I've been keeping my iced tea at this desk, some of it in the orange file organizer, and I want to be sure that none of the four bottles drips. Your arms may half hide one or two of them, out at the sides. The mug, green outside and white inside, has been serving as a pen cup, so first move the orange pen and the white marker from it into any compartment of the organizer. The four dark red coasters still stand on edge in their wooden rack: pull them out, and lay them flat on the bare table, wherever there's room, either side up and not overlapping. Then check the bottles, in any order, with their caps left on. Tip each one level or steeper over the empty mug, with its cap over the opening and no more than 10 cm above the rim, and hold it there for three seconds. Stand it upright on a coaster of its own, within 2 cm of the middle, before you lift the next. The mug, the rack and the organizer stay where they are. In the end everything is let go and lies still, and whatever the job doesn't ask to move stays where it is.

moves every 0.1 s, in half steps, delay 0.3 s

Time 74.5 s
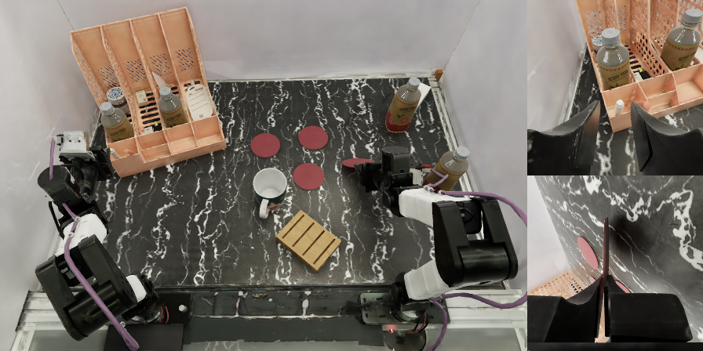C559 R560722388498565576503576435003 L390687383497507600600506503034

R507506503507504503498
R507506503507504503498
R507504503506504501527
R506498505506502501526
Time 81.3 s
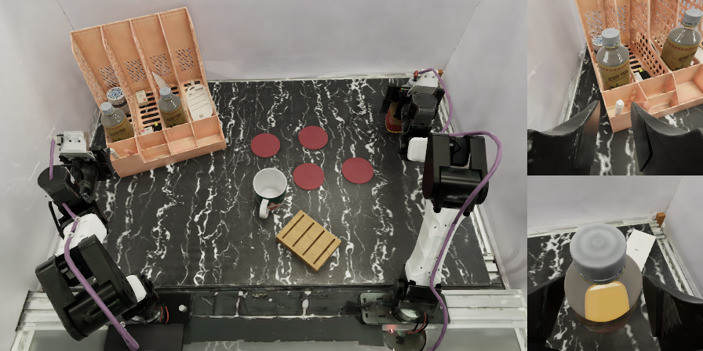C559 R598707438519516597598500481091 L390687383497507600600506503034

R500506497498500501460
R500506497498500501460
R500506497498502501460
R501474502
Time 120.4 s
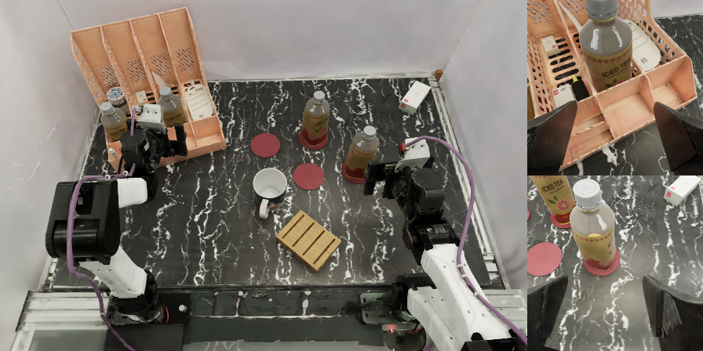C559 R569696370490529595599499510091 L426707410511523597599501488090

R502490503 L496482515508498497500
R501488504 L495488511506498498500
R498488504 L495488511506498498500
R498486504 L495488511506498498500
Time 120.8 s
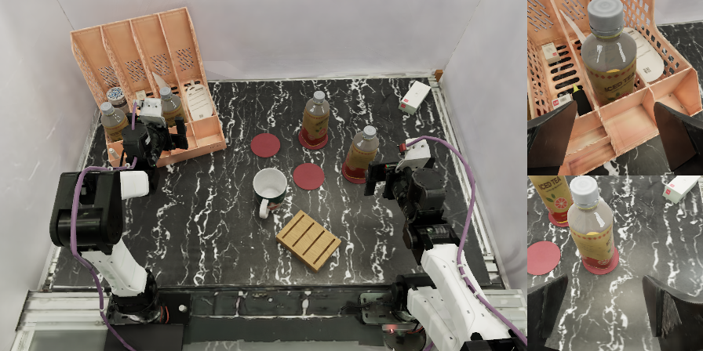C559 R569696369491530595600499509091 L426704414511519597599501489090

R498486504 L495488511
R498488504 L496488508
R500492503 L496492505
R498496501 L496496501
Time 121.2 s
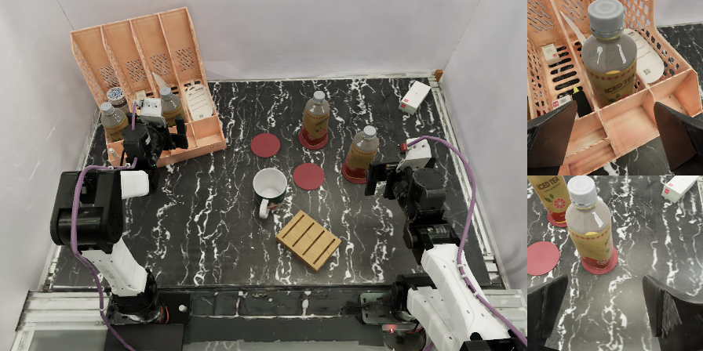C559 R569696370491530595600500509091 L426704415511518598599501489090

hold
hold
hold
hold
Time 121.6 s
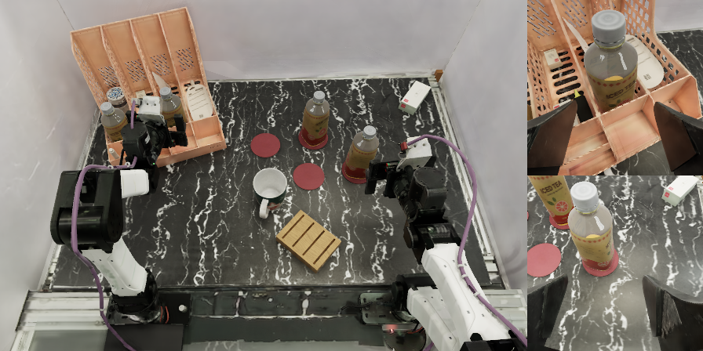C559 R569695370491529595600500510091 L425702415511516598599500489090

hold
L501510519497500500500
L502516538496500501500
L503520559
L507524564493500500500
L510524559493500500500
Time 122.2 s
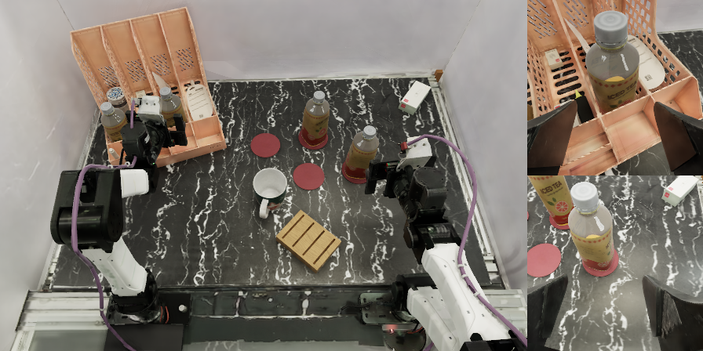C559 R569695370491529595600500510091 L425702418510516598599500490090

L513524552493500500500
L514520544494502499500
L517518537497502500500
L519514523
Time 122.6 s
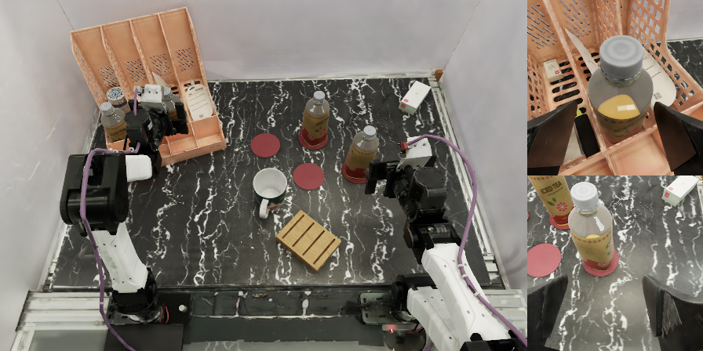C559 R569695370491529595600500510091 L424704429509516598600501491090

L519512509
L518508502
L516506498
L516506498
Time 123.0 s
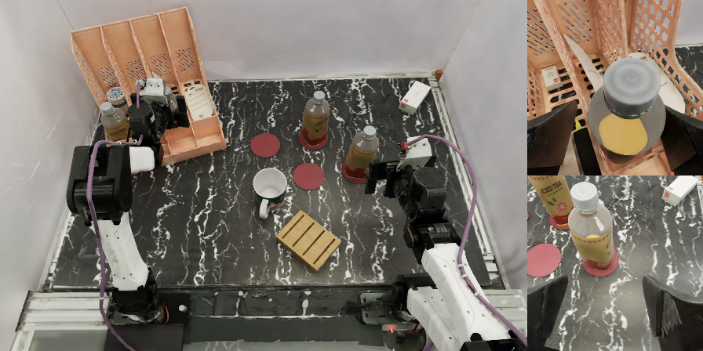C559 R569695370491529595600500510091 L424705434508516598600501492090

L516506498
L514506500497504500460
L509506499497502500460
L504506499497502500460
L502504499497500500460
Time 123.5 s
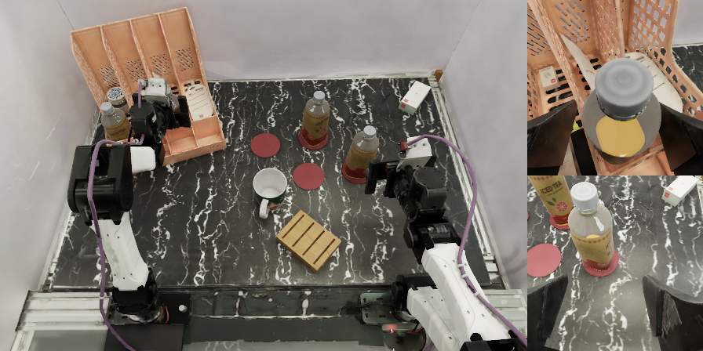C559 R569695370491529595600500510091 L426705434509516598600501491080

L502504499497502500460
L502506499497502500460
L499474506500502500490
L496442515
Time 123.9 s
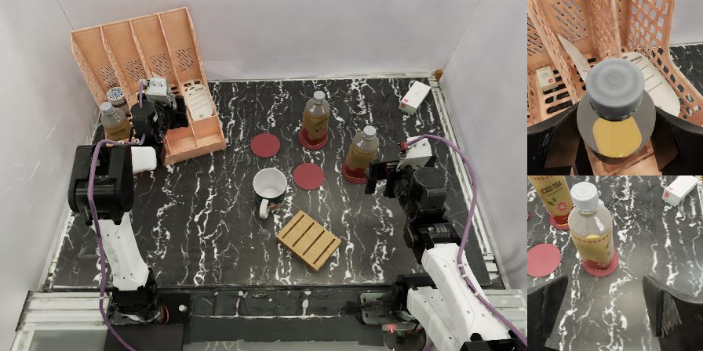C559 R569695370491529595600500510091 L426705434509516598600500491069

L494420512
L496398505503500500490
L498370497507500500490
L499340496511500502490
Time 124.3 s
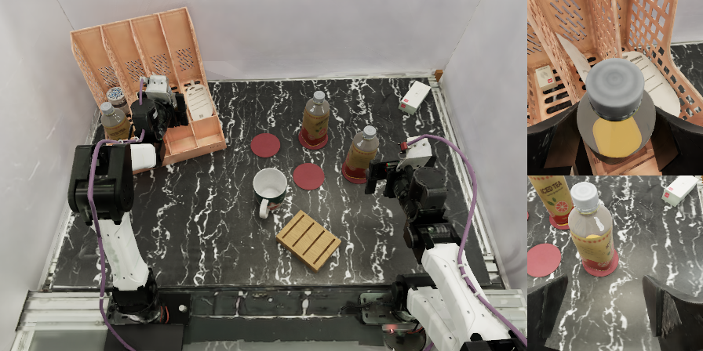C559 R569695370491529595600500510091 L426705435509521597600500491069

L498314497517500500490
L498308497520500500490
L496338498520500500490
L497374500518500502490
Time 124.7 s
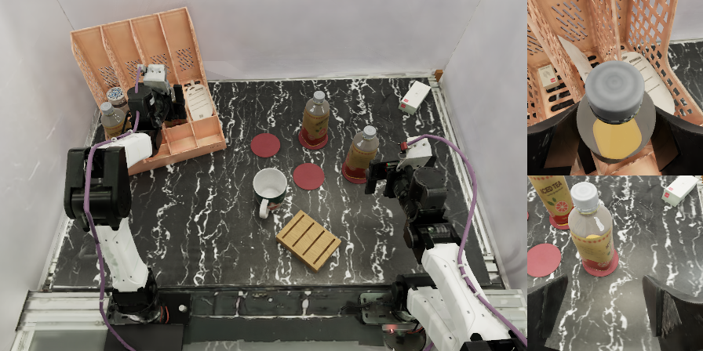C559 R569695370491529595600500510091 L426695435509527596600499491069

L496412498516500501490
L497432495513500501490
L495432496517500500490
L497424500520500500490
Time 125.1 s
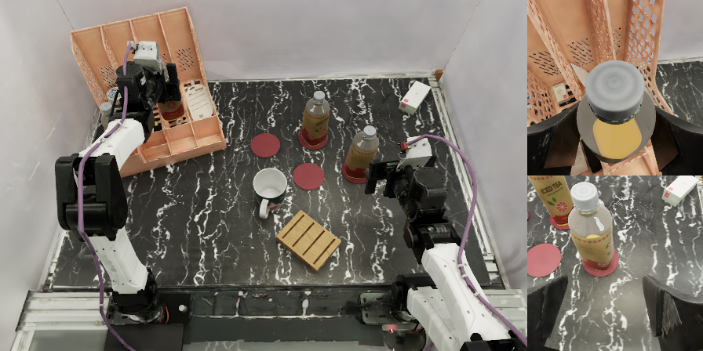C559 R569695370491529595600500510091 L426682436509525596600499491069

L497418502523500501490
L497416502523500501490
L497418502523500501490
L498426501523502501490
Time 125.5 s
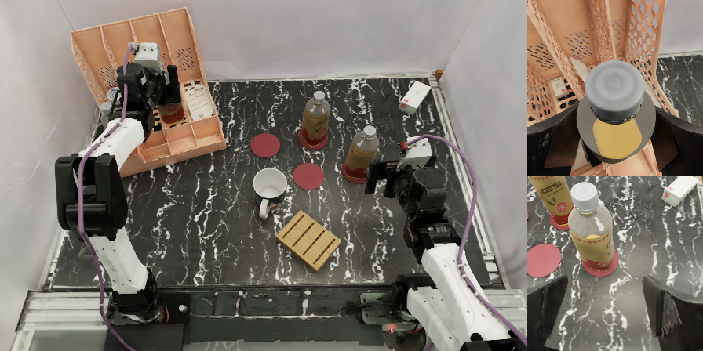C559 R569695370491529595600500510091 L426684435509528596600499491069

L500446503517502500490
L501476504510502500490
L499504506
L500518503
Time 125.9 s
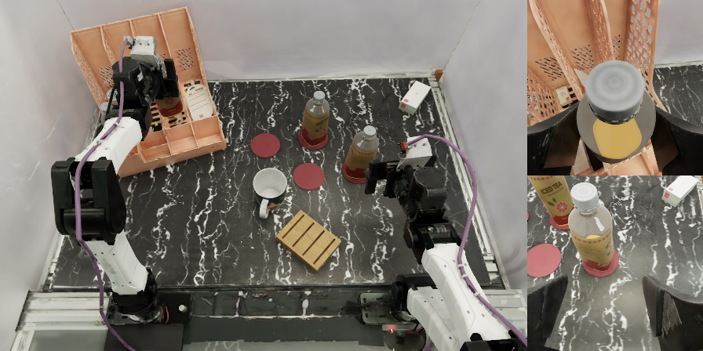C559 R569695370491529595600500510091 L426674435509518598600500491069

L498522501
L498522501
L497522502
L497520502
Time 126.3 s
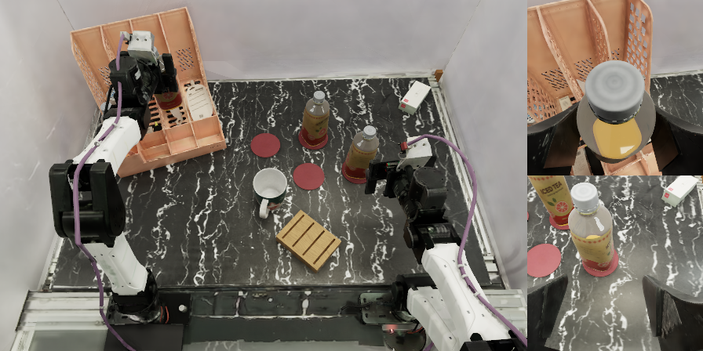C559 R569695370491529595600500510091 L426671435510516598599500490069

L496520501
L497520502
L498520501
L498518501
L500514500
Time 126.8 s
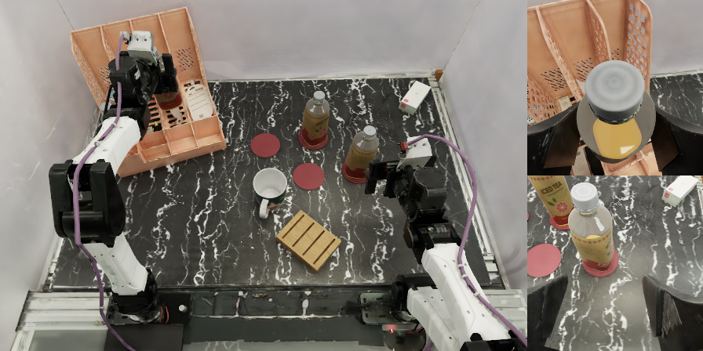C559 R569695370491529595600500510091 L426671435510516598599500490069

L500508500
L500506497
L500506497
L499504498
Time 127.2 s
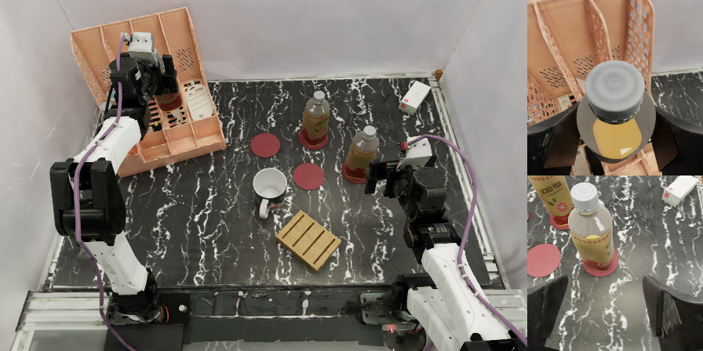C559 R569695370491529595600500510091 L426673436510517598599500490069

L500506497
L499506498
L499504498
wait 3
L513506493497504517490
L528510487497508534490
L550514474496518557490
L569512463496524574490
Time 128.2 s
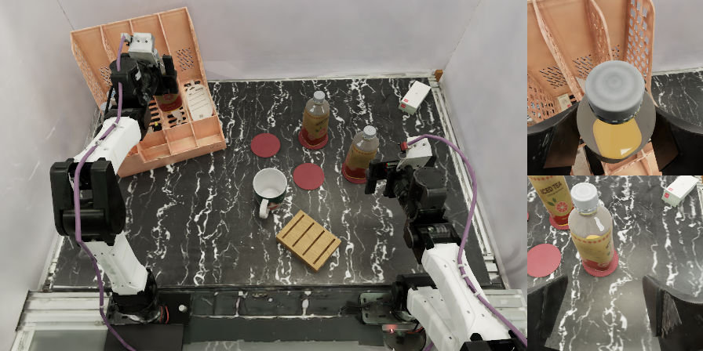C559 R569695370491529595600500510091 L426673436510517598599500490069

L589502446498532590490
L595484434504536598490
L595476420510540603490
L590480413513540604490
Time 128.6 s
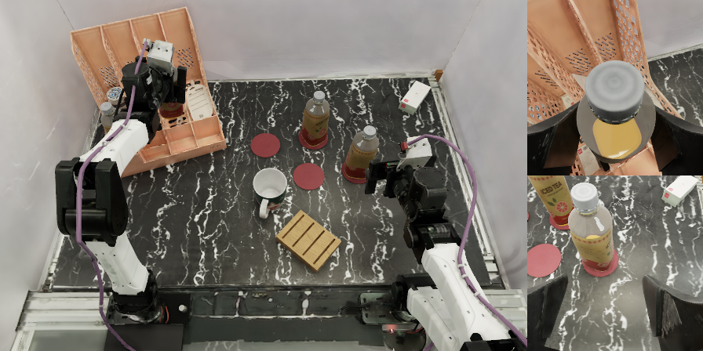C559 R569695370491529595600500510091 L437682431517528595592531474069

L584498408512542602490
L580514406510542603490
L576524404510542603490
L573526403512544602490
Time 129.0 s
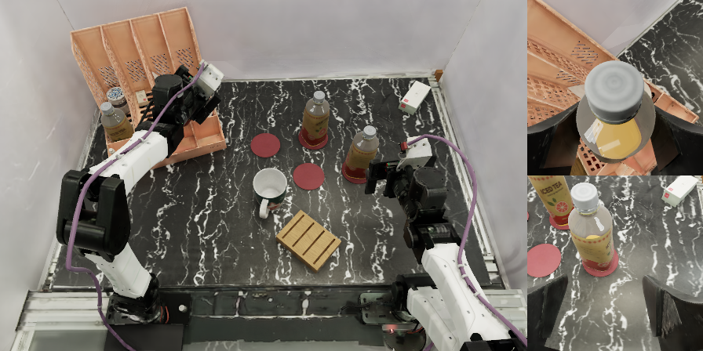C559 R569695370491529595600500510091 L453683420526533591565563459069

L572524402515546603490
L569522404518546600490
L566518406520546596490
L565516409520548594490
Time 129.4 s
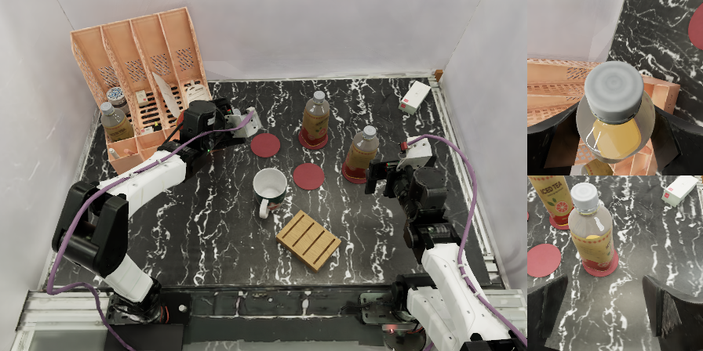C559 R569695370491529595600500510091 L468691404531545584519583448069

L558504424521542581490
L554492434522536568490
L535480456518524546490
L518480470515514531490
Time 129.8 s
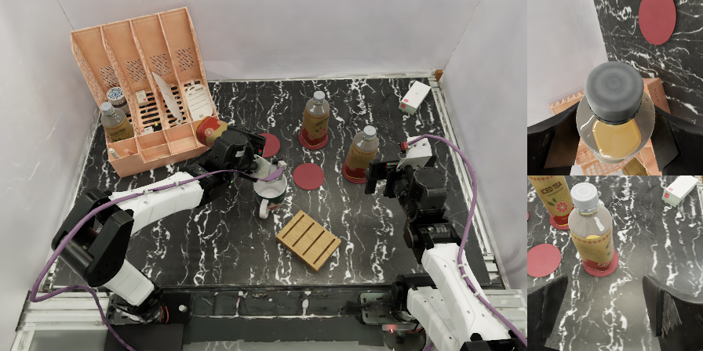C559 R569695370491529595600500510091 L482698390534553577470584455069

L500482486510506520490
L488482494509500516490
L487484495508498511490
L487484495507496510490
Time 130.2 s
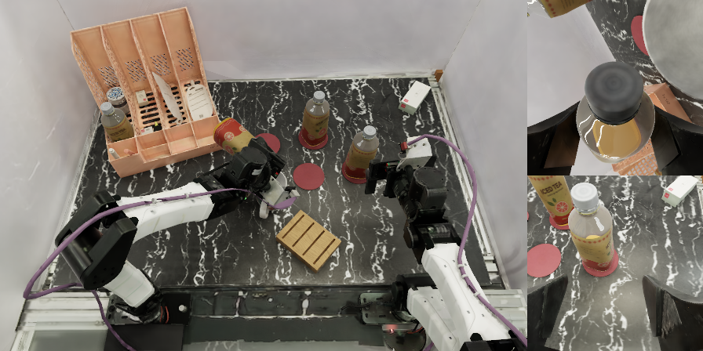C559 R569695370491529595600500510091 L489698384537554575452580465069

L487484495507496510490
L488482497506496508490
L489482495506498508490
L495486496503500505490
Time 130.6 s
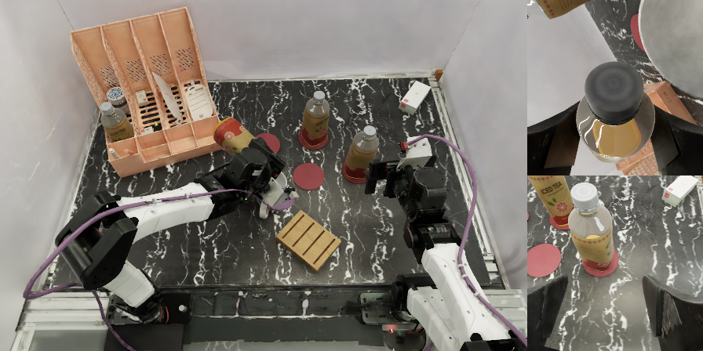C559 R569695370491529595600500510091 L488698384535555576451580466069

L498492497
hold
hold
hold
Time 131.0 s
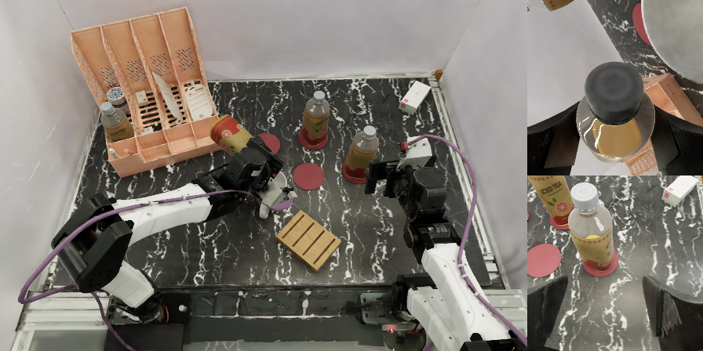C559 R569695370491529595600500510091 L487695383533553578448579467069

hold
hold
hold
hold
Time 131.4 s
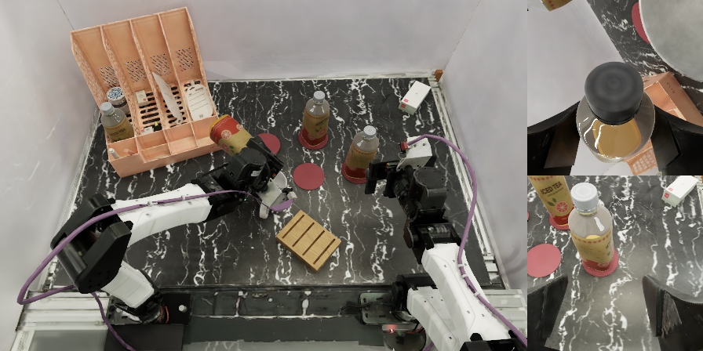C559 R569695370491529595600499510091 L487696383533554578448579467069

hold
hold
hold
hold
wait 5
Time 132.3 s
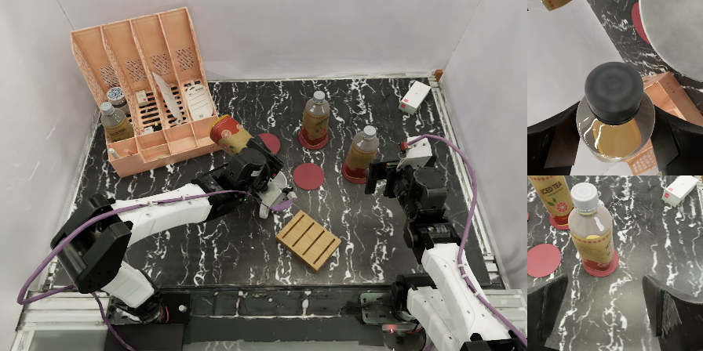C559 R569695370491529595600499510091 L487696383533554578448579467069

hold
hold
hold
hold
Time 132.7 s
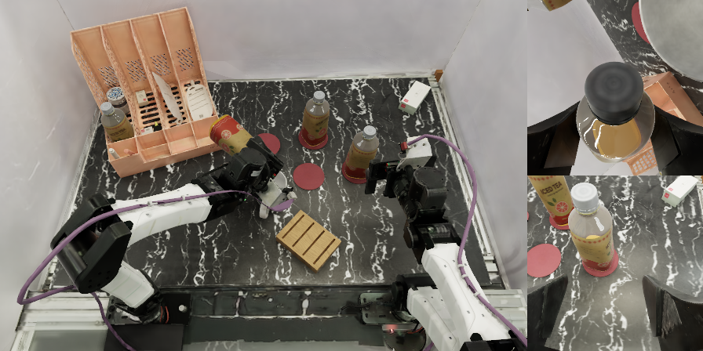C559 R569695370491529595600499510091 L487696383533554578448579467069

hold
hold
hold
hold
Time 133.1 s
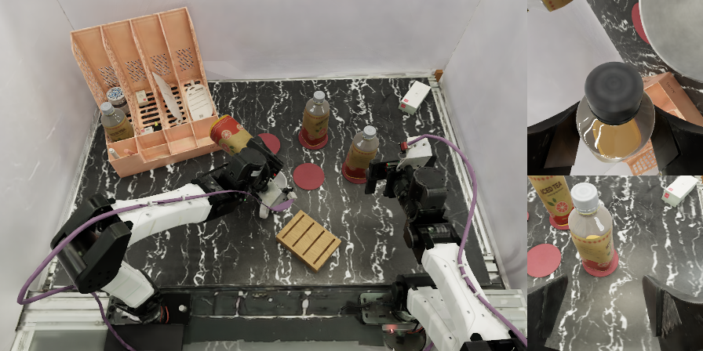C559 R569695370491529595600499510091 L487696383533554577448579467069

hold
hold
hold
hold
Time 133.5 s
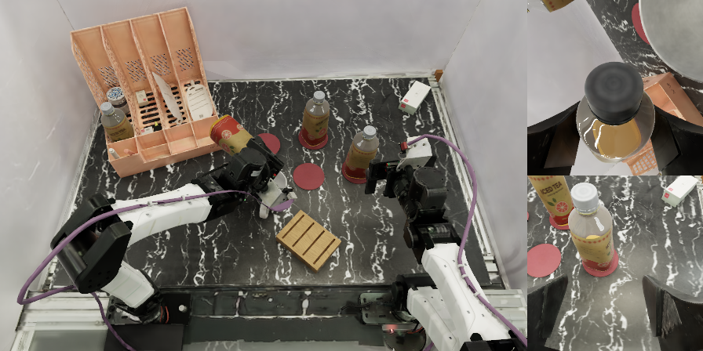C559 R569695370491529595600499510091 L487696383533554577448579467069

hold
hold
hold
hold
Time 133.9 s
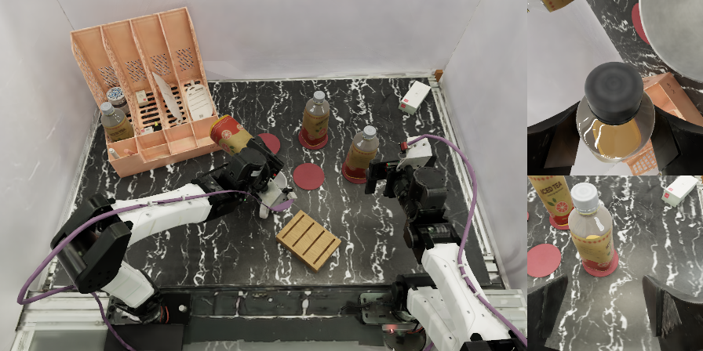C559 R569695370491529595600499510091 L487696383533554577448579467069

hold
hold
hold
hold
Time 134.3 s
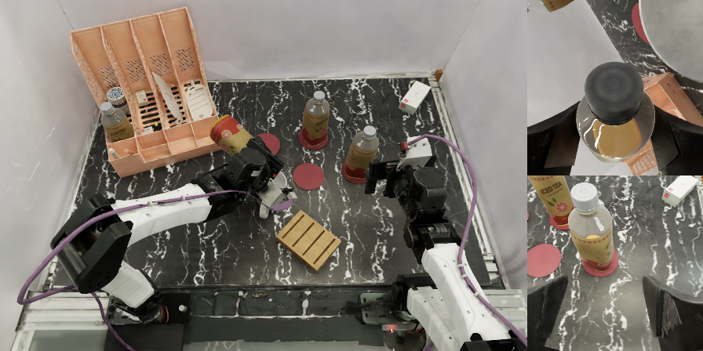C559 R569695370491529595600499510091 L487696383533554577448579467069

hold
hold
hold
L510482515498494477490
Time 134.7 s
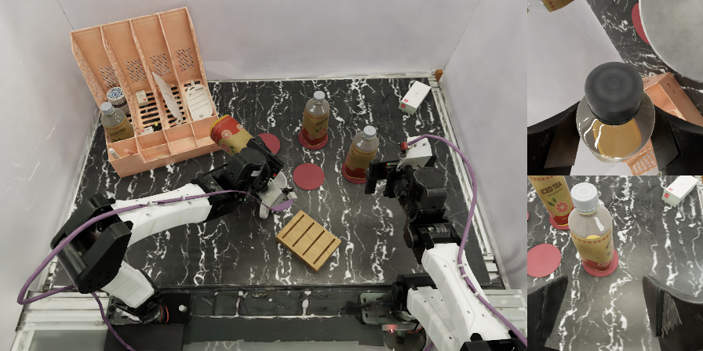C559 R569695370491529595600499510091 L487696383533554577448579467069

L518464529496488456490
L527456545487482431490
L529452558481476415490
L525460566474472405490
L527468565471472401490
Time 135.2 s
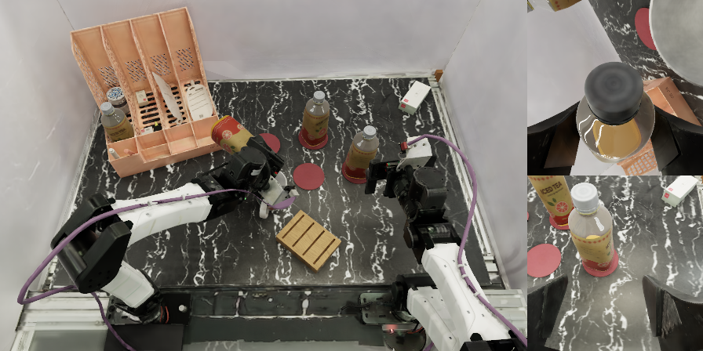C559 R569695370491529595600499510091 L490692386539550577465586462069

L528472563467474398490
L528470563467474396490
L528464566469476395490
L529460568469476395490
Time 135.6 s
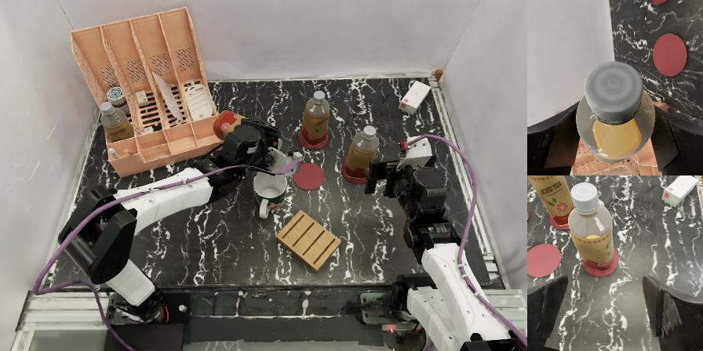C559 R569695370491529595600499510091 L491689396546542578510585449069

L529458568470478393490
L527454569469480392490
L525454569472482392490
L523452570472484392490
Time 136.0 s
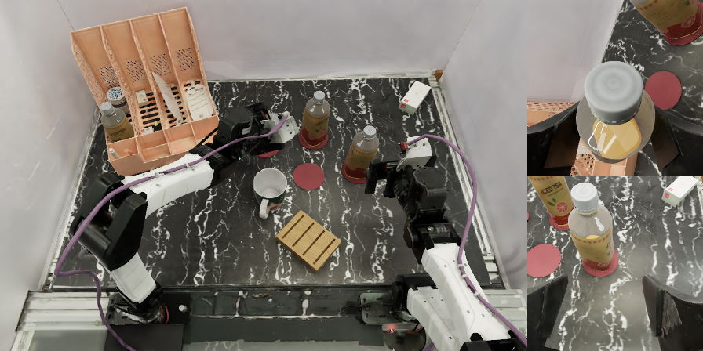C559 R569695370491529595600499510091 L493687405551533580549566442069

L522460568478486400490
L521470564482488410490
L516510543487492433490
L513546525490496455490
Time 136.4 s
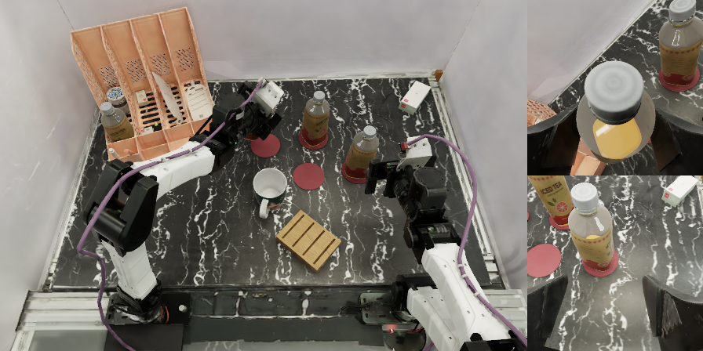C559 R569695370491529595600499510091 L495686417553519583580523444069

L507564510493500476490
L500578497490502490490
L497556495492502496490
L496526498
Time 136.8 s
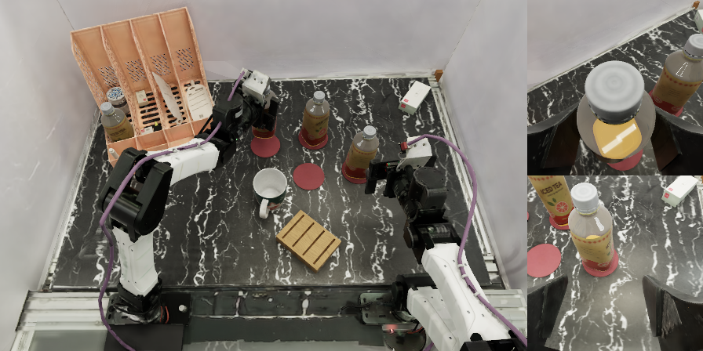C559 R569695370491529595600499510091 L497692421552514584585504447069

L497500500501502494490
L498494501503502493490
L497496500501502494490
L497498500
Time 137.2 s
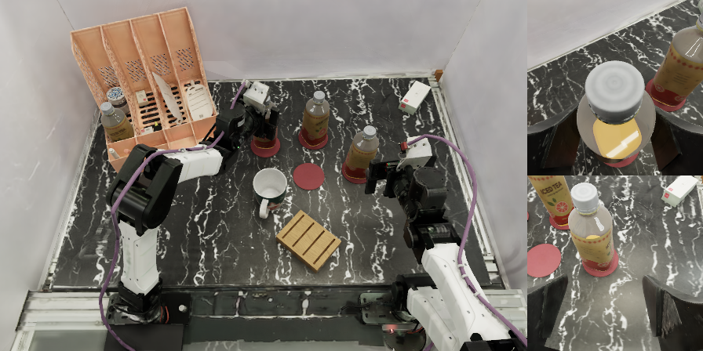C559 R569695370491529595600499510091 L497699420552518584585502447069

L496500498
L496502498
hold
hold
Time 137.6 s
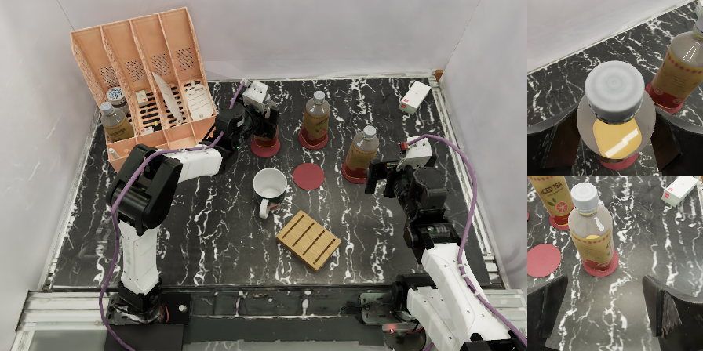C559 R569695370491529595600499510091 L497699420553516583584501446069

hold
hold
hold
L500504503504500499490
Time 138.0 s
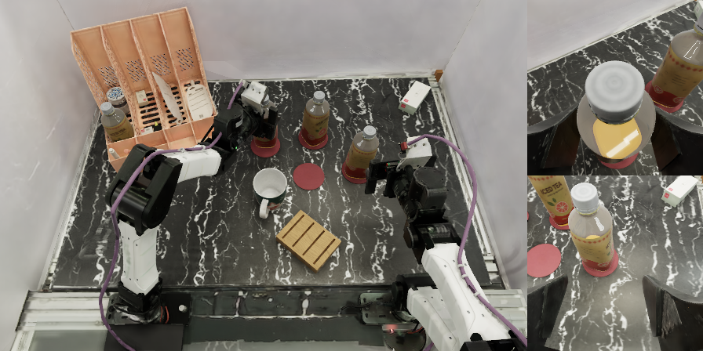C559 R569695370491529595600499510091 L497699420553516583584500446069

L498510504506500498490
L498524504
L498538504
L497544502498500501490
L498542501495500503490
L498524501
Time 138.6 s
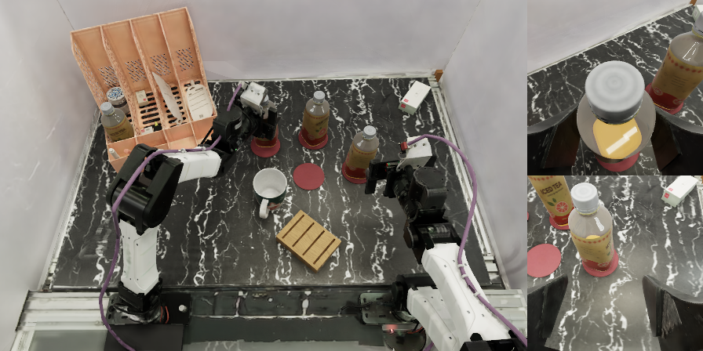C559 R569695370491529595600499510091 L496701420554513583584500446069

L501512502
L500508503
L500510503
L501510502498500501523
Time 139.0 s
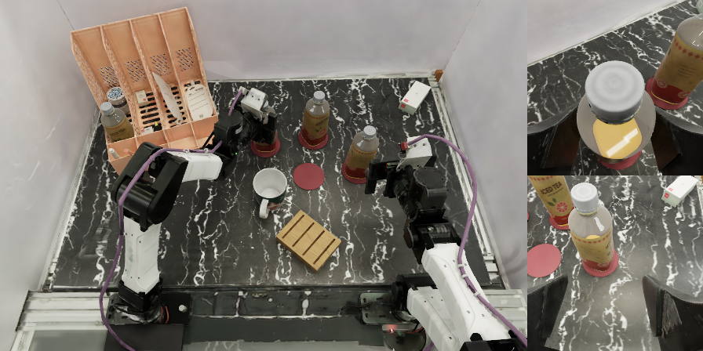C559 R569695370491529595600499510091 L496704420554515583584500446069

L501510502498500501523
L500510503498500501522
L500518500
L499524498493500505500
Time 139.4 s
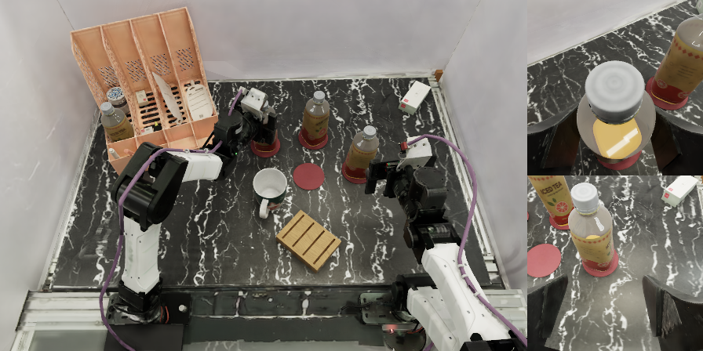C559 R569695370491529595600499510091 L496703420554513583584500446088

L499524498493500505500
L499520498493500505500
L499516498495500503500
L499508498
